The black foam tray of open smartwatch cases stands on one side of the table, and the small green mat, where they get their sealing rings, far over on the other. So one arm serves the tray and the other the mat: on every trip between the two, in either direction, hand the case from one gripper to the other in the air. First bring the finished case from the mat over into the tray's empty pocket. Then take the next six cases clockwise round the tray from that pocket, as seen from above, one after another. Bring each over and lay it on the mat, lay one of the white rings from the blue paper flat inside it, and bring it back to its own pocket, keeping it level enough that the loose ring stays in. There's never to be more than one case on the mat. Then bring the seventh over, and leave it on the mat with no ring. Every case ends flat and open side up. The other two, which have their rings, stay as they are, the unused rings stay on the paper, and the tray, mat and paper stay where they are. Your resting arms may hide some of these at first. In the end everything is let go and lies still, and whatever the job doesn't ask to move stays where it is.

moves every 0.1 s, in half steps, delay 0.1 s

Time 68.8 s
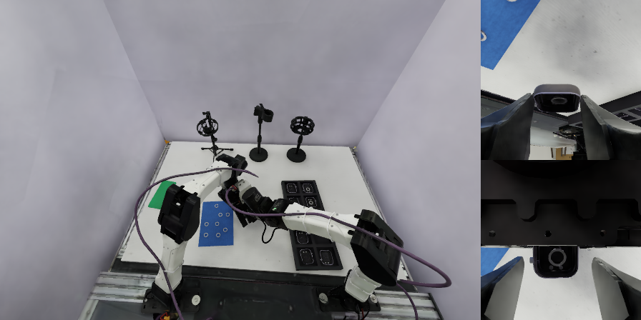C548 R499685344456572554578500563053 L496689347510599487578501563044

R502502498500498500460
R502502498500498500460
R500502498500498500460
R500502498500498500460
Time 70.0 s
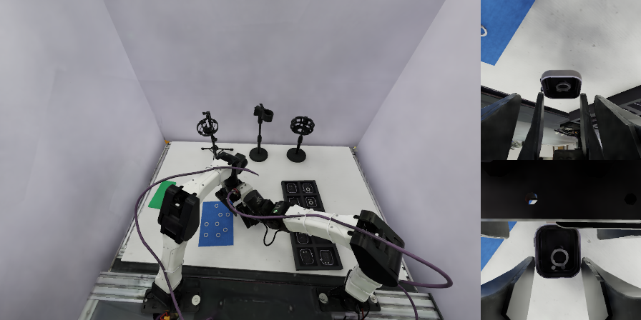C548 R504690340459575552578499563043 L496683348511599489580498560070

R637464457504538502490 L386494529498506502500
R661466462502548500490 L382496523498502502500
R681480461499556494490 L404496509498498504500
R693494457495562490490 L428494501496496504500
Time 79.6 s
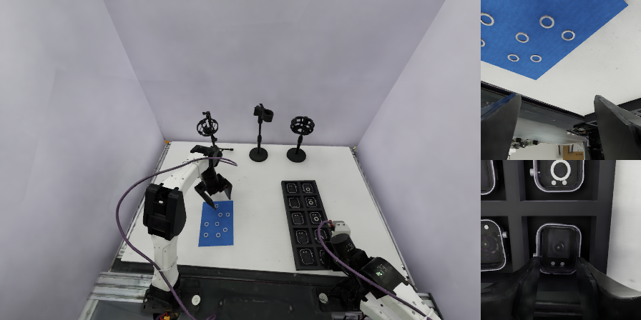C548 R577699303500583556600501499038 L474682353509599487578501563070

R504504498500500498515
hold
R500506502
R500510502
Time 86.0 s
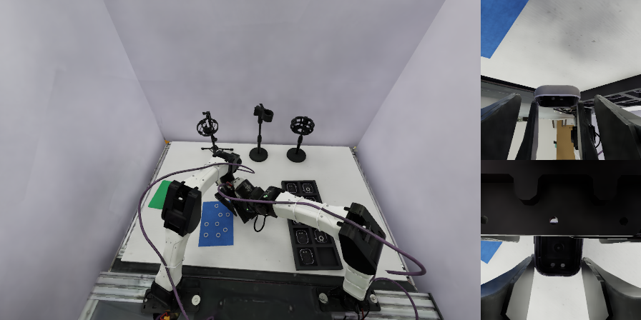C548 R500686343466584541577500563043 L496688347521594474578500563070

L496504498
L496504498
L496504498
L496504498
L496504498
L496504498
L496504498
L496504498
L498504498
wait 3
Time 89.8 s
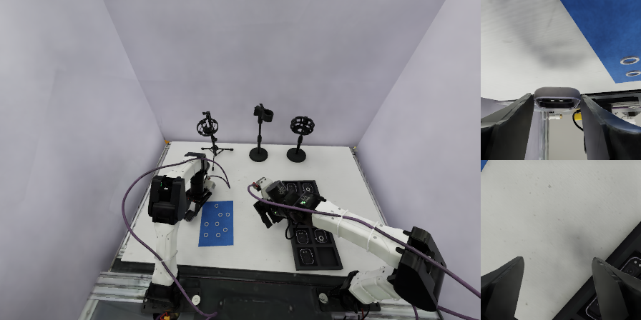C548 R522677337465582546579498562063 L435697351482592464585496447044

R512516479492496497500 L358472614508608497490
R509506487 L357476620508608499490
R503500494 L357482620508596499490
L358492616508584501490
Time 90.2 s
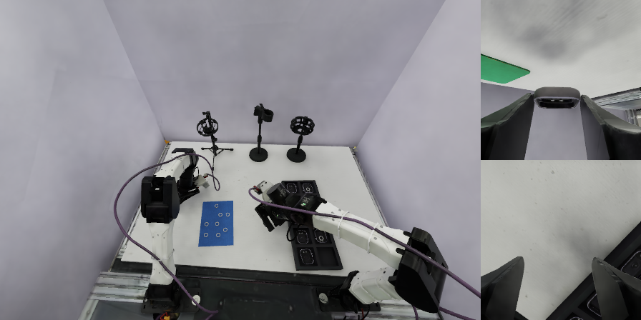C548 R524679334466584543577500563063 L416694365472594479551496414044

L381512604514552503490
L404532590520526504490
L443548558515510505490
L471554533508506503490
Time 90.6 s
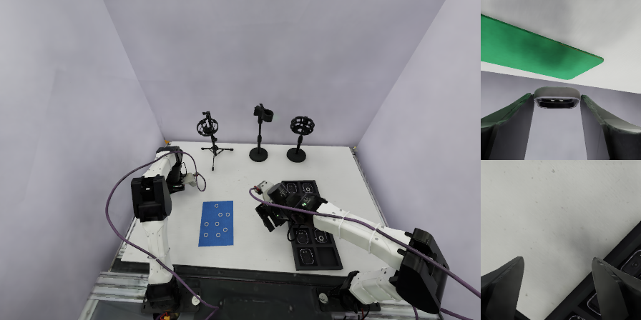C548 R524679334465584543577500563063 L400697375469594489534500406044

L486542517504504504490
L490534503500502502490
L492526499
L492520497498500502490
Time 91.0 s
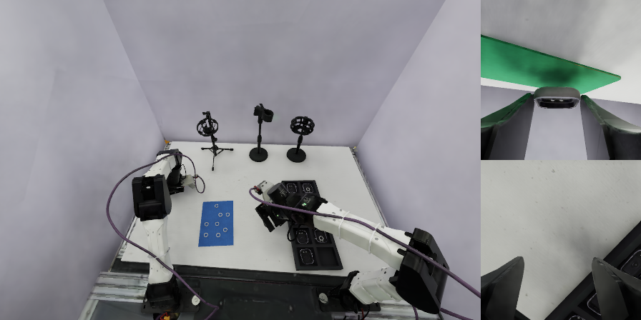C548 R524679334465584543577500563063 L400702377469594489532500405044

L492516499
L492512501
L492512503
L492510503
L492510503
L492510503
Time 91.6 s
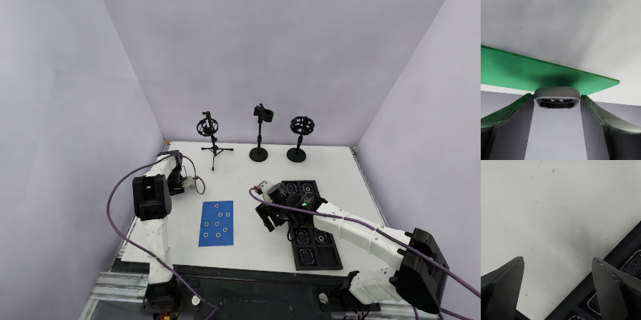C548 R524679334465584543577500563063 L400703376469594488532499405044

L492506501
L494502501
L494500499
L496498498
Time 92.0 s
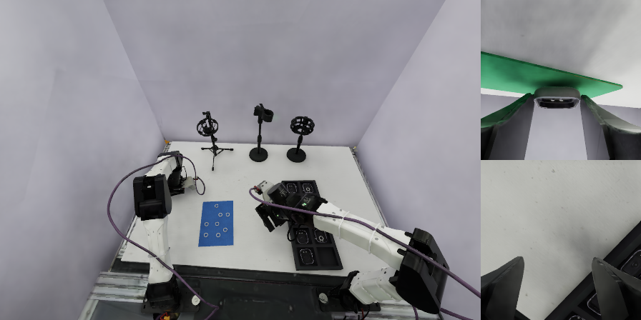C548 R524679334465584543577500563063 L399704376468594489532499405044

hold
hold
hold
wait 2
L500486504502500500517
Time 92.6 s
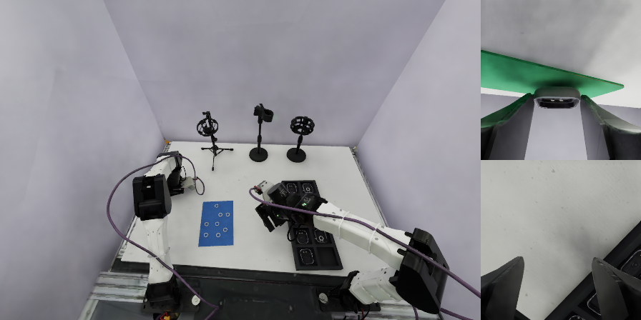C548 R524679334465584543577500563063 L399704376468594489532499405044

L501474506504498500517
L501474506504498500517
L501474506
L501476506
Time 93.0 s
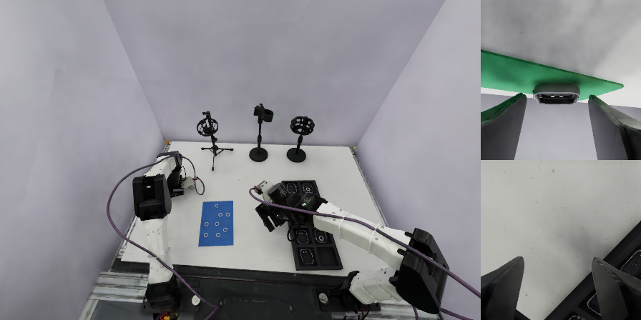C548 R524679334465584543577500563063 L399704376468594488532499405059

L501476506
L502468502502500500500
L502464496
L501454494
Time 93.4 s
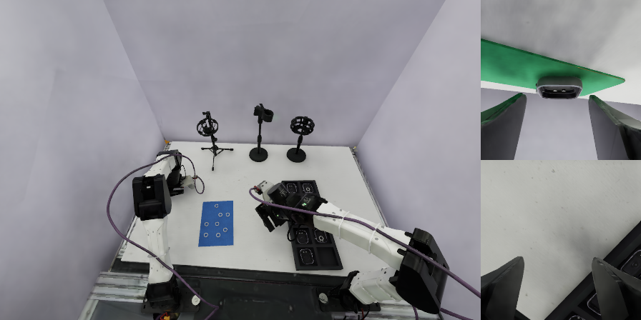C548 R524679334465584543577500563063 L399702377468594489532499405059

L501446494500500500500
L516432496506494499500
L530426495512488497500
L578448478519480488468
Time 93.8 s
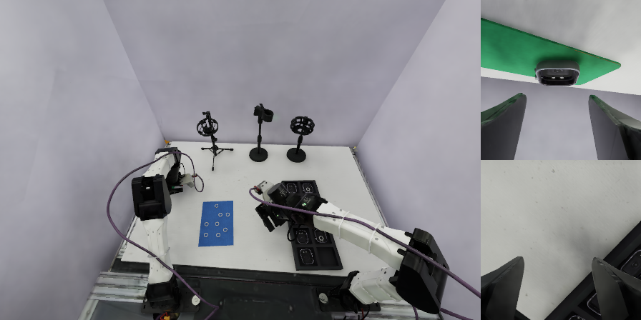C548 R524679334465584543577500563063 L399696376468594488534499406059

L625470466526474477468
L672490449532464459476
L700504447539458444500
L698506447544450434500
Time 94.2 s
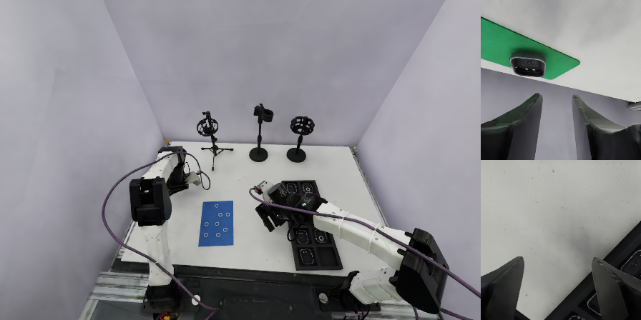C548 R524679334465584543577500563063 L416691367479597493545503411028

L690504448545444429500
L680496449546446433500
L676490449544450436500
L662492454541462446500
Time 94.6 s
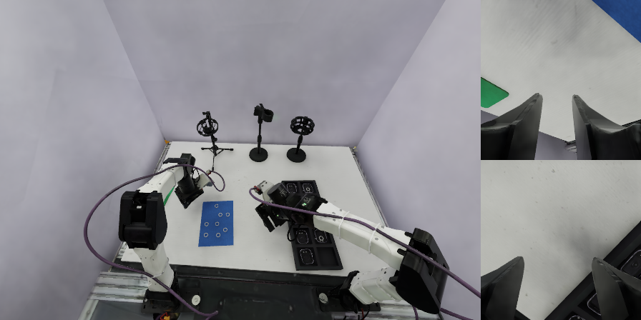C548 R524679334465584543577500563063 L438691353504600508566504425028

L649496458536472452500
L616518473529486465500
L588538479524498474500
L555550489512502483500
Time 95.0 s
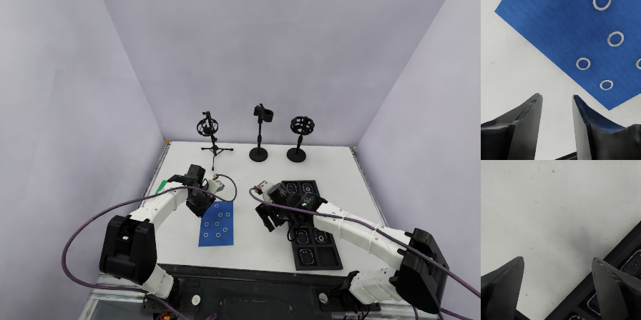C548 R524679334465584543577500563063 L454691344516596522572503431028

L535552491505502487500
L528538499503502490500
L526534502503502490500
L524530498501502490500
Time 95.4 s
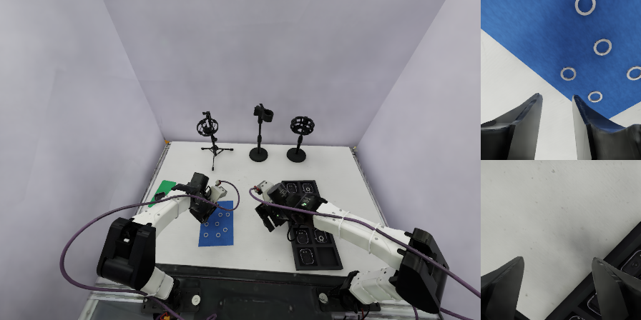C548 R524679334465584543577500563063 L455696342517596522573503431028

L524530496499502490500
L524528496499502492500
L524526496499504492500
L524524496497504492500
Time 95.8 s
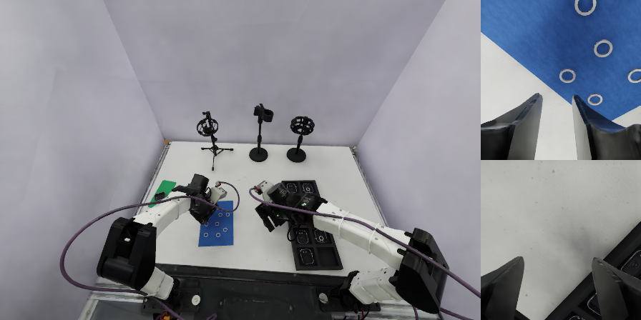C548 R524679334465584543577500563063 L455698342517596522573503432028

L524522496497504492500
L522522498499504492500
L522520498499504492500
L524518498499504492500
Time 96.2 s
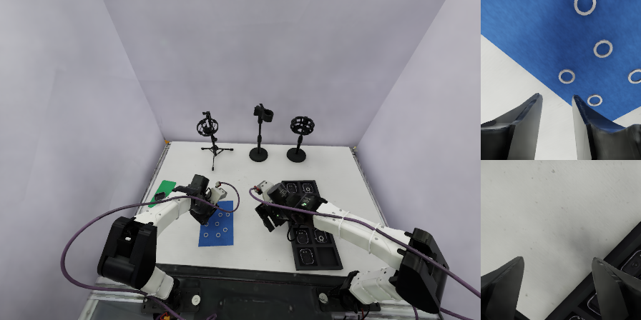C548 R524679334465584543577500563063 L455698342517596522573503432028

L522516498499504492500
L516510500499502492500
L508504501
L504500502
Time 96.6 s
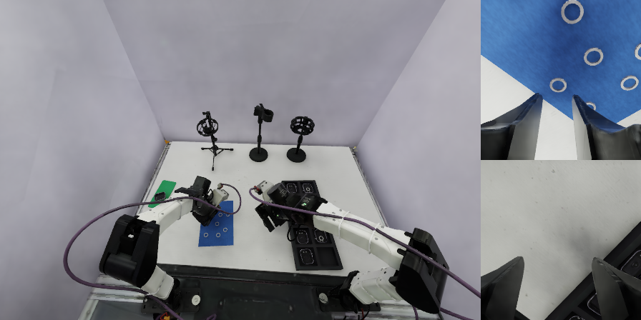C548 R524679334465584543577500563063 L458700341521596521572500430028

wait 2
L496500498
L496500498
hold
L499510506502500502500
L501518512506500499500
L499526508
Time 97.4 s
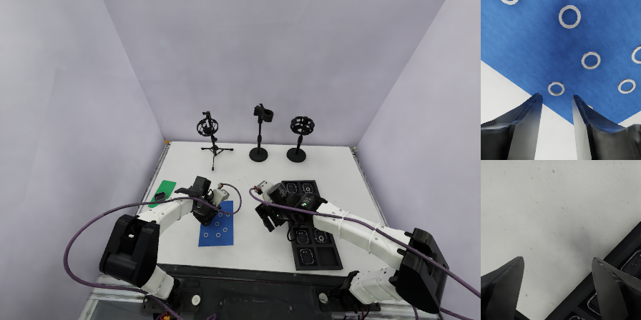C548 R524679334465584543577500563063 L458701341522595522572499430028

L498528504502500502500
L498520502
L498514502498500502500
L496508502
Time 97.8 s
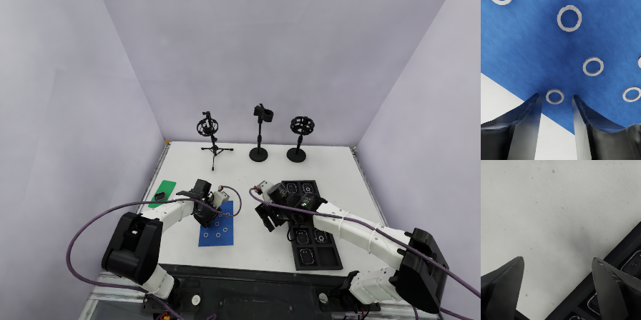C548 R524679334465584543577500563063 L458705341522595521572499430028

L496504502
L496504500
L498504502
L498504500
L498504502
L498504500
L498504502
L498504500500500502483
L498504502500500502483
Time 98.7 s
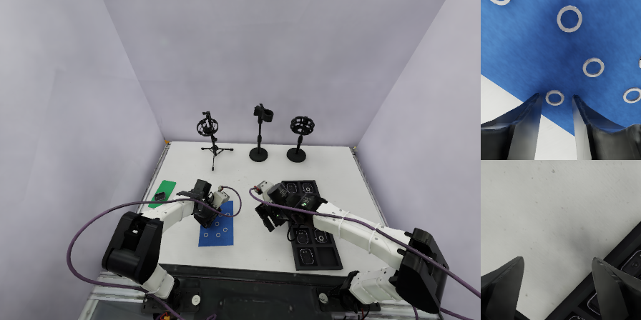C548 R524679334465584543577500563063 L458705341522595521572499430025

L496504500500500502486
L496504500500500502495
L496504500500500502495
L496504498500500502495
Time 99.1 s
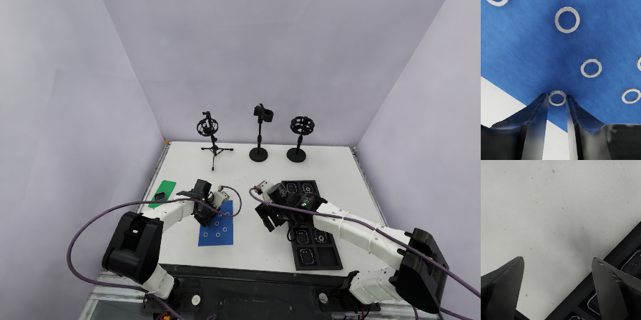C548 R524679334465584543577500563063 L458705341522595521572499431016

L496482498498500502505
L496460496
L493434485494516503500
L488410477492532503500
L452408505498548500500
L418418528504558496500
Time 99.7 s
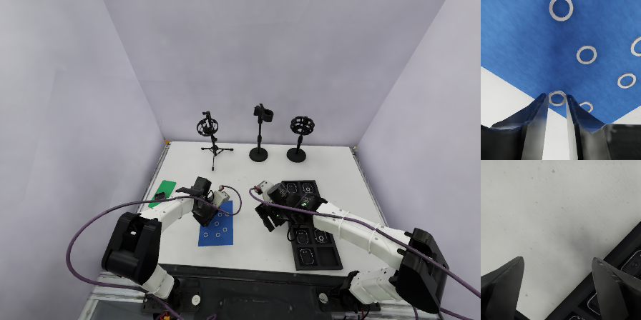C548 R524679334465584543577500563063 L457699340521596516565498424016

L376440548501556494500
L360456552497556492500
L360468552491556493500
L364472547489556491500
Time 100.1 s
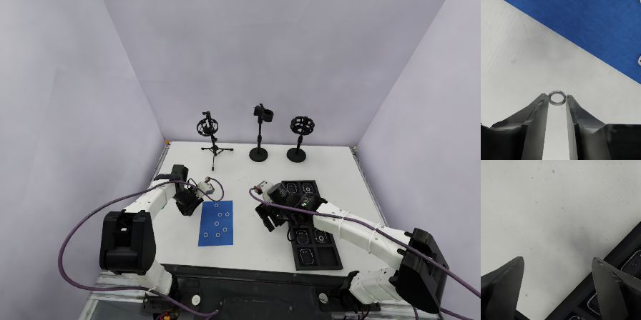C548 R524679334465584543577500563063 L434693351524596512552497414016

L368462549491550489500
L370454553493546489500
L377456560499536490500
L386460567503528492500
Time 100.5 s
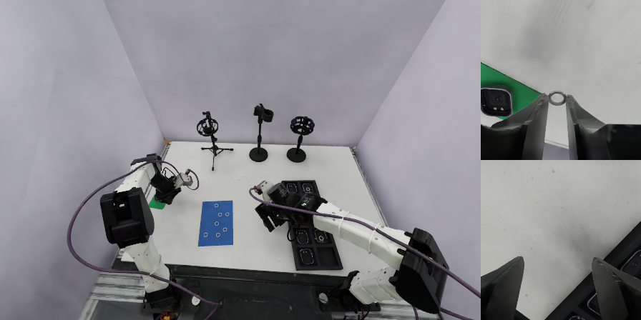C548 R524679334465584543577500563063 L410690365526596507537497407016

L413486555505516493500
L436506546505506493500
L472518521503502494500
L491516515506502495500
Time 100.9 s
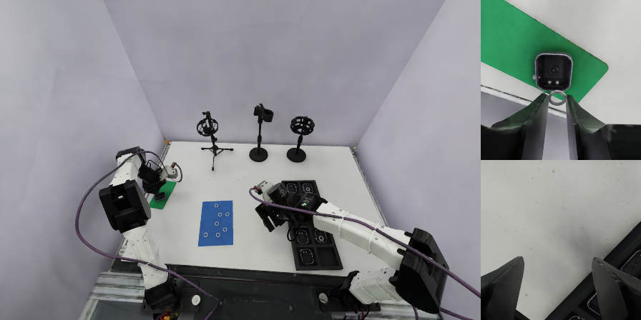C548 R524679334465584543577500563063 L396694375526596508534499406016

L503506506506502495500
L504502502506502495500
L508498495503502494500
L507496493501502494500
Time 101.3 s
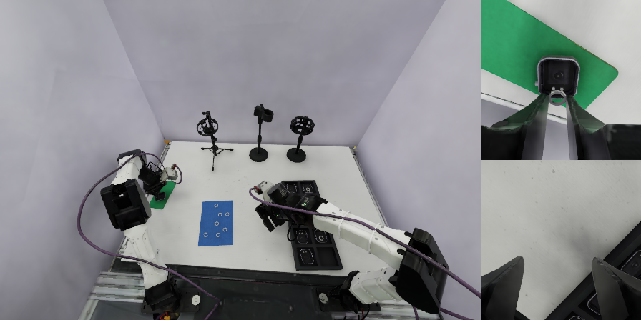C548 R524679334465584543577500563063 L396697375526596509534499406016

L509492491501502494500
L509490491501502494500
L509488491501502494500
L507484493501502494500
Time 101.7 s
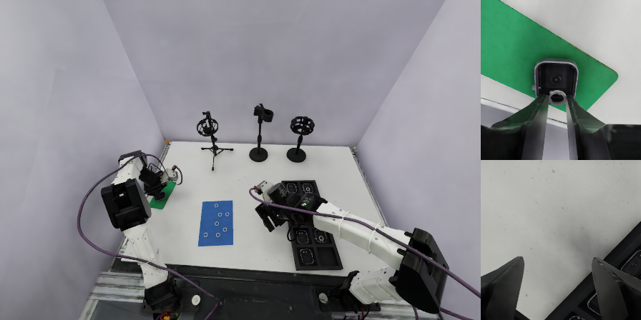C548 R524679334465584543577500563063 L396699375526596508534498406016

L508480495503502494500
L508482495501502494500
L508480495503502494500
L506482495504502496500
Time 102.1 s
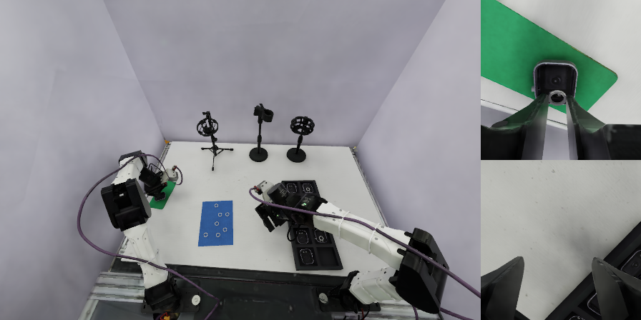C548 R524679334465584543577500563063 L396699375527596508533499406016

L504482496
L502484496
L499484494
L500484496
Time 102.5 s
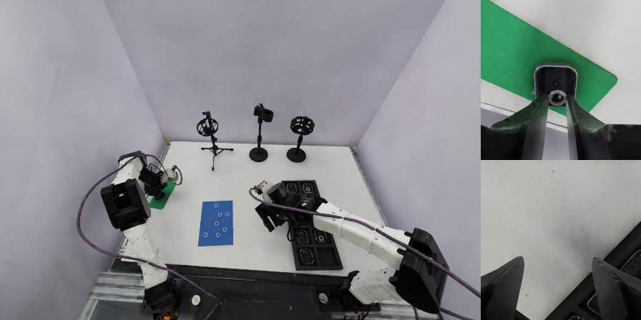C548 R524679334465584543577500563063 L397698375529595509533499405016

L500486496
L502492496
hold
hold
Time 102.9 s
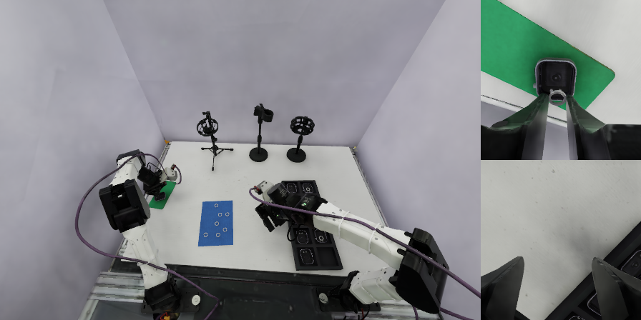C548 R524679334465584543577500563063 L397696375529595510533500405016

L500504500
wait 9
L497514508500504500500
L494526517502508502500
L494536517502508502500
L493544515502506500500
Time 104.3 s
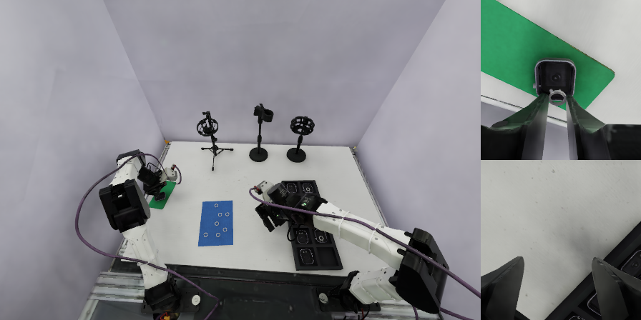C548 R524679334465584543577500563063 L397697375529595509531500405016

L495542511
L499540506500504500500
L500538500
L502536496496502498500
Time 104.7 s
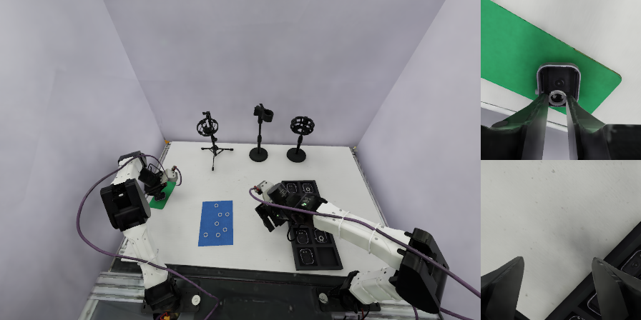C548 R524679334465584543577500563063 L396699376529595510530501405016

L502534496
L502532496
L502530496
L502530498
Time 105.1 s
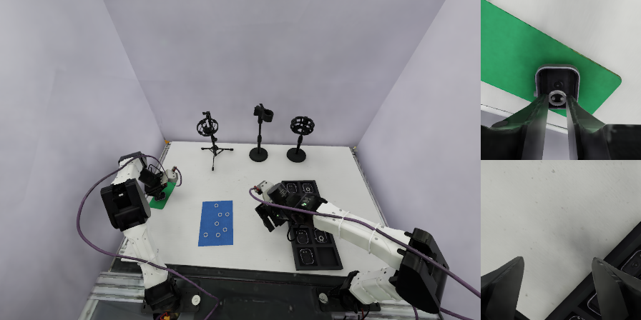C548 R524679334465584543577500563063 L396700375529595509530500405016

L502528498496502498514
L502526498496502498507
L502524498496502498505
L502514498
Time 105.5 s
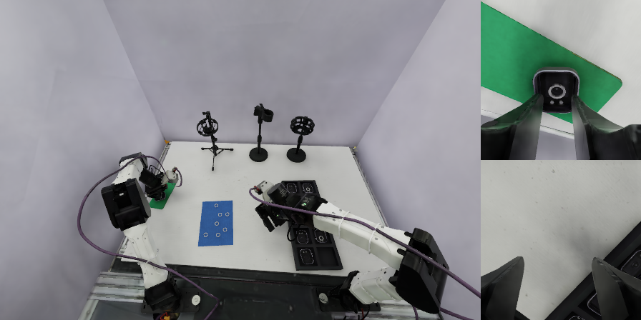C548 R524679334465584543577500563063 L397703375530595508530498405024

L500478500502502502500
L500442502
L499432506506500503500
L497424508506500503500
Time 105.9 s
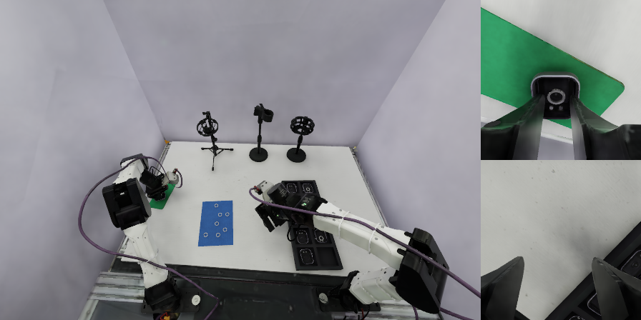C548 R524679334465584543577500563063 L397702375530595507529498404024

L468432505496490547540
L443436497482482588540
L449444493474482607534
L472444497476486611507
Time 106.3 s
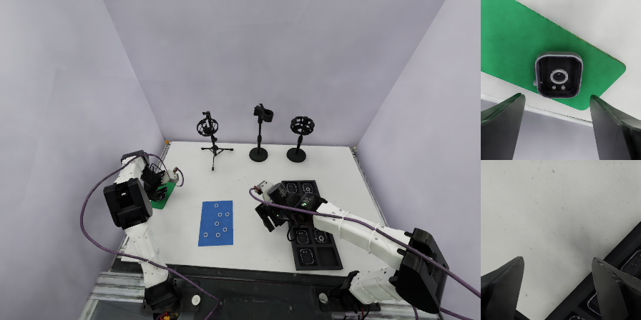C548 R524679334465584543577500563063 L393699375506600499532497405064

L507466505482496586500
L529492505484504564500
L521518506490502541500
L504540504495498527500
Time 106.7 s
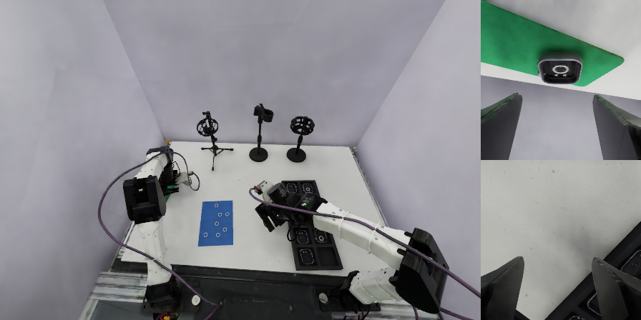C548 R524679334465584543577500563063 L399698377475596492527499404068

L488536499500494518500
L480522498502492516500
L482506500503494514500
L484500498501494512500
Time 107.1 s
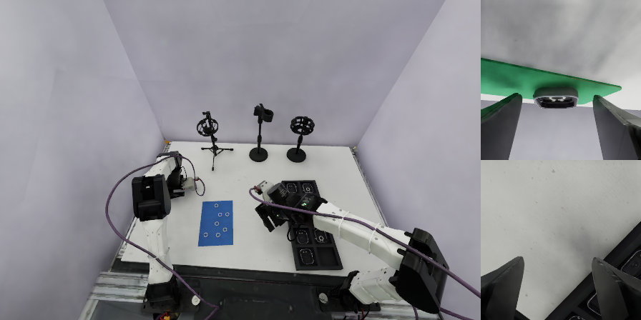C548 R524679334465584543577500563063 L400705377472595490527498404068

L485498495499494510500
L485494495499494510500
L488492497501494510500
L486488497501496510500
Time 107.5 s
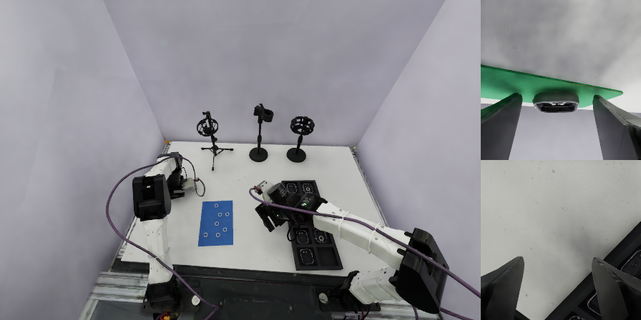C548 R524679334465584543577500563063 L400706376471595489527497404068

L486488497501496510500
L486488497501496510500
L488488497501496508500
L492490499501496506500
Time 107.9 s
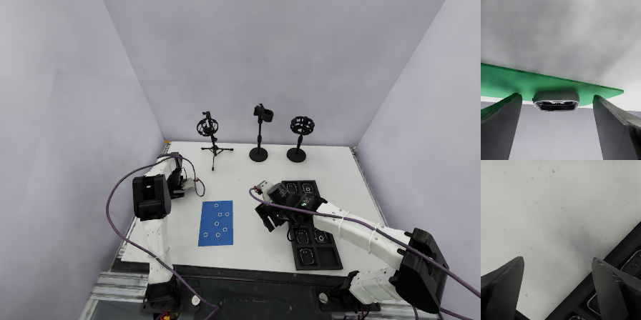C548 R524679334465584543577500563063 L399705376469594489528498404068

L496492498
L498494498
L500494500
L500496500
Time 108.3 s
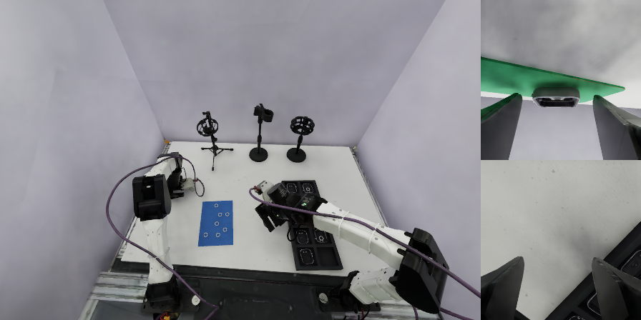C548 R524679334465584543577500563063 L398705376467594489530499404068

L500496500
L500496500
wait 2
L500496502
L500496504
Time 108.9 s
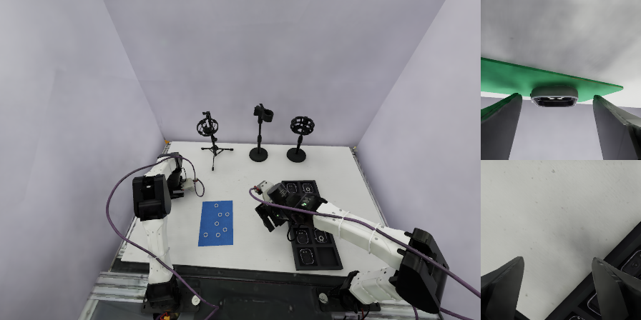C548 R524679334465584543577500563063 L398705375467594488530498404068

L500496504
L500496504
hold
hold
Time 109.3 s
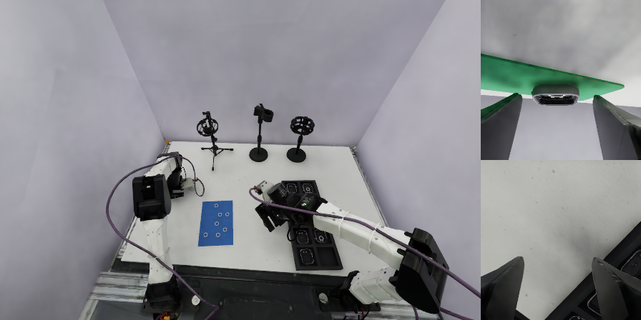C548 R524679334465584543577500563063 L398704376467594489530499404068

hold
L500502502500500500485
L500504502500500500485
L500502502500500500460
L500504500500500500460
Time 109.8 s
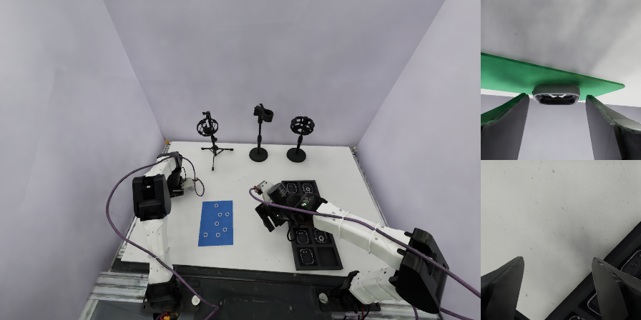C548 R524679334465584543577500563063 L398704376467594489530499404046

L500504500500500500460
L502506498500500498460
L502506498500500498460
L500504498500500498460
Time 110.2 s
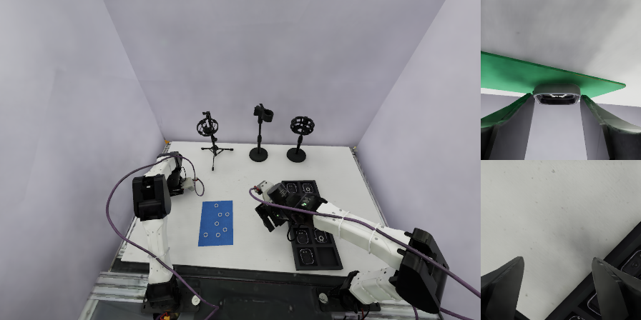C548 R524679334465584543577500563063 L398704376467594489530499405043

L502476498
L502448496
L518426478500478500490
L533412463502456500490
L578426434502426502490
L620448408500406500490
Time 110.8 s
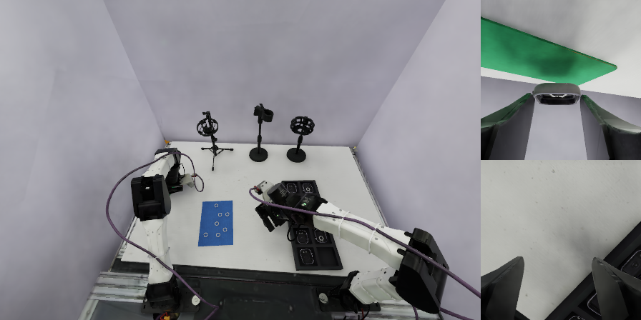C548 R524679334465584543577500563063 L400696374469594486544501410043

L653472395498394500490
L673480397498390500490
L667484400498386500490
L658484405500384500490
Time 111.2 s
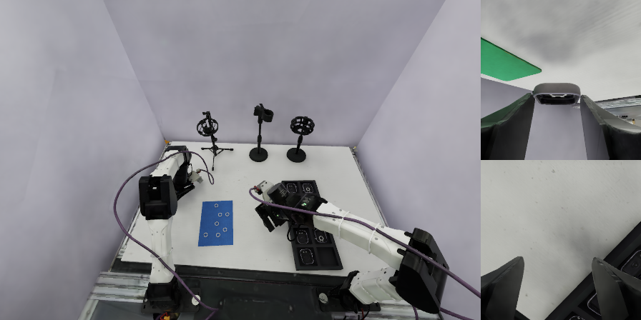C548 R524679334465584542577500563063 L421696362479594472579500439043

L650478413500382500490
L651470423500382502490
R485500507500504502500 L659464443498384502490
R469502513500508502500 L665462456496386500490
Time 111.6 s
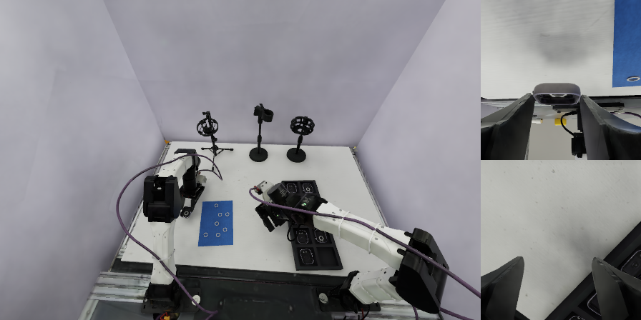C548 R524679334466584542577500563063 L440695351495594465599501487043

R441504518500508502500 L671464480496388498490
R416498524502508502500 L674466493494388499490
R406492523504504504500 L680466511496388500490
R412490522506504503500 L687466524498390500490
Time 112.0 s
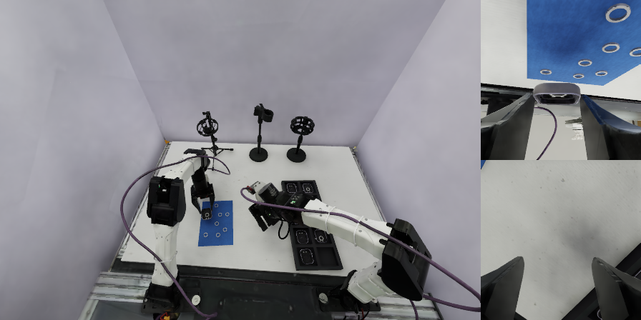C548 R514682335467585540578500563063 L462693349510593464593503536043

R431490519506502503500 L680466529504412498490
R443488515506502503500 L669464528510432495490
R454492520507502505500 L642466511511464493490
R458496528507502505500 L618470493511488493490
